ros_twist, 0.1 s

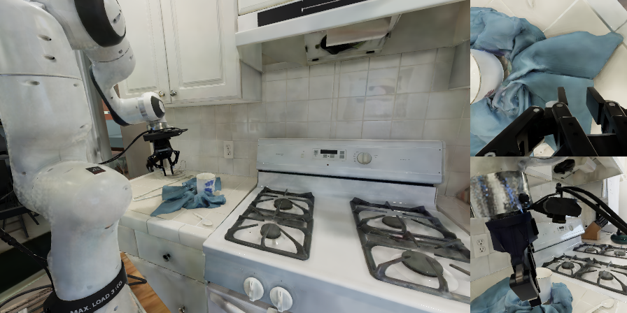R 357 312 148, 0 -23 -97, -91 41 -10, 23. Camera -41 -458 396, 72 66 -22, 67 -74 -4

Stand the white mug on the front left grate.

twist: {linear: {x: 0.084, y: -0.068, z: 0.004}, angular: {x: 0.24, y: -0.14, z: -0.64}}
gripper: {position: 0.028}
